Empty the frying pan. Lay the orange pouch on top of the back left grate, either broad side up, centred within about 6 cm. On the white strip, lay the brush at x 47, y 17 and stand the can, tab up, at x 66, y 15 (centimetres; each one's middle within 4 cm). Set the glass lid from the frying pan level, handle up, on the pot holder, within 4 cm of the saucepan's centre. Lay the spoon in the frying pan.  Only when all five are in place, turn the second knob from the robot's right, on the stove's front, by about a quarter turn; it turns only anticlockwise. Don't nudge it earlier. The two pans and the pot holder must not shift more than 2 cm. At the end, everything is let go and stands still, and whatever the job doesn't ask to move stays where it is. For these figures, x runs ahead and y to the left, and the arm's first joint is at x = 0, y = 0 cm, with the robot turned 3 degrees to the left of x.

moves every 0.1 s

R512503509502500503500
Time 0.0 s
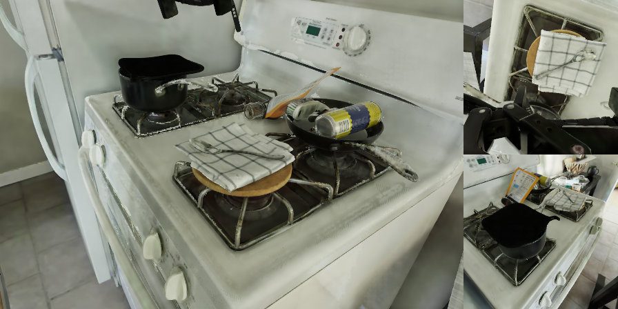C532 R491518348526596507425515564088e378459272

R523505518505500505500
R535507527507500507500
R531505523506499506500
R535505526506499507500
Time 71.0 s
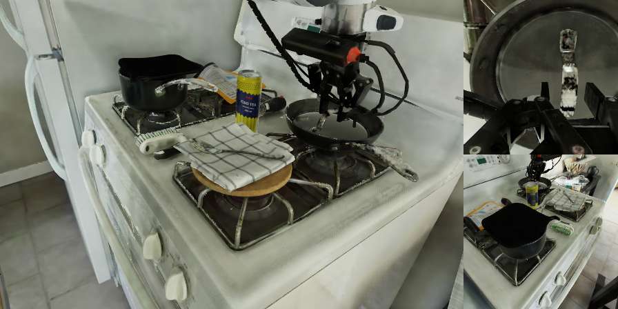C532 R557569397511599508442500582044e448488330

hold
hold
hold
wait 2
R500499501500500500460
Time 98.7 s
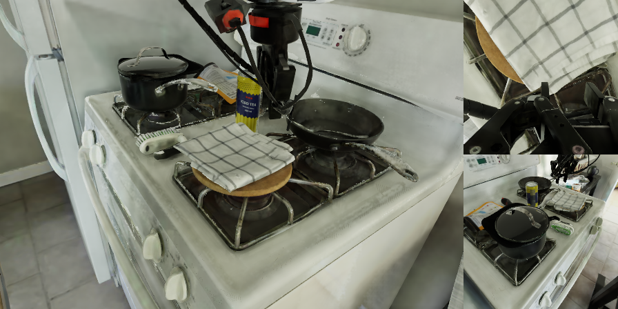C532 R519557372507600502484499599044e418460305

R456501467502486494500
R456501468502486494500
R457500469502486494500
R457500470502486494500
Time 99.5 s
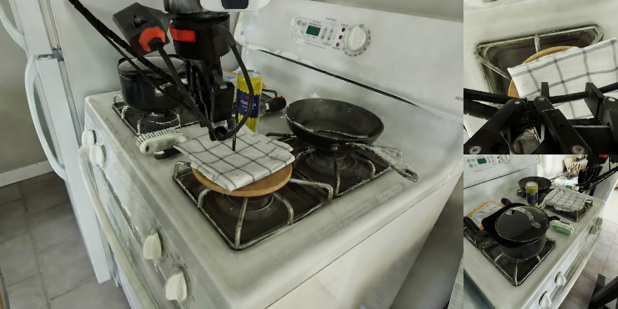C532 R493558354509600505459499591044e399456279

R463506472503487493500
R464510472503488493500
R469511475503490494500
R472517477503492494500
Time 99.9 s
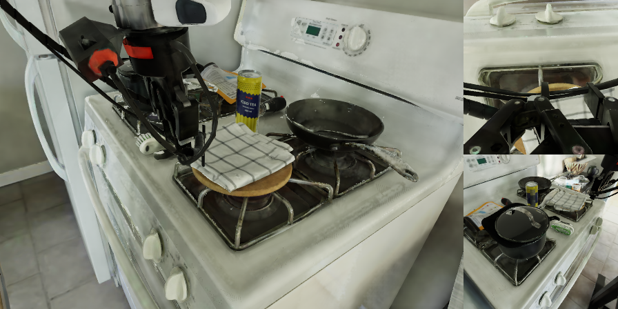C532 R482561347509599507449499586044e390459267

R474522478502493494500
R479523481502494494500
R482529483502495495500
R485533486502497495500
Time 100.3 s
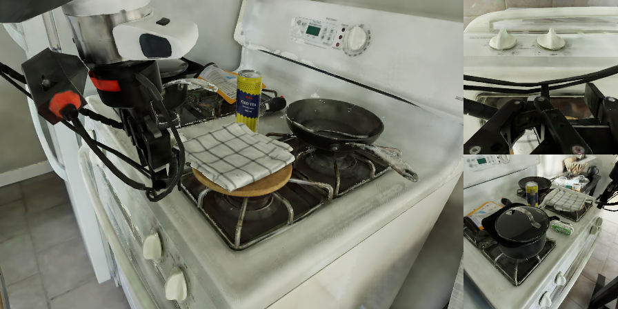C532 R474568342510599508445499583044e385461261

R488535487502498495500
R493526491502498495500
R496523492502499496500
R498518494502499496500
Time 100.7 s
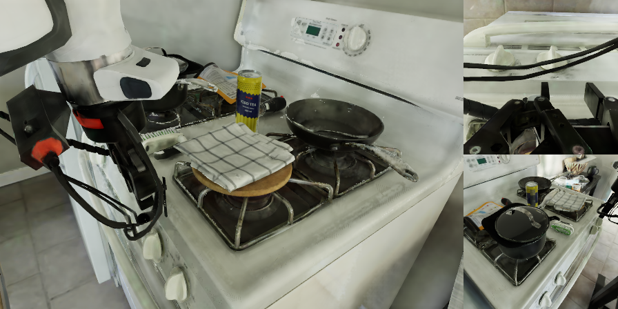C532 R469579338510599508443499582044e383462261

R500517494502500496500
R501516495502500496500
R502514496501500496500
R504512497501500496500
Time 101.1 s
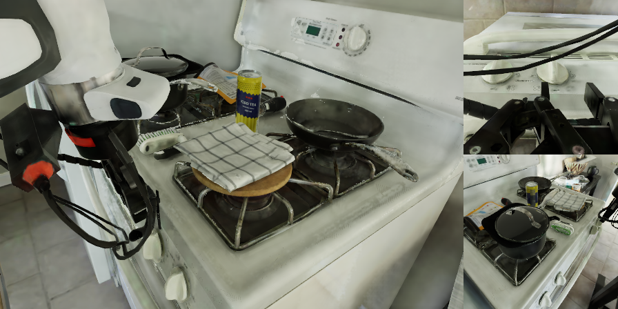C532 R466583337511599509443499582044e382462261

R505510497501500497500
R505510497501500497500
R505510498501501497500
R505510498501501497500
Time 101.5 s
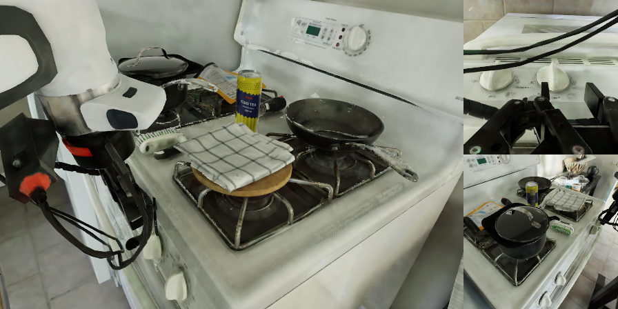C532 R465586336511599509443499582044e383461262

R506507498501501497500
R507504499501501497500
R508502500501501496500
R509501500501501496500
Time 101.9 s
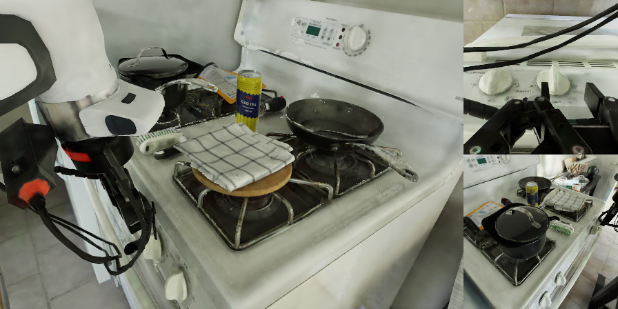C532 R465587335511599509443499582044e383461263

R508501500501501497500
R508501500501501497500
R506501500
R504501500
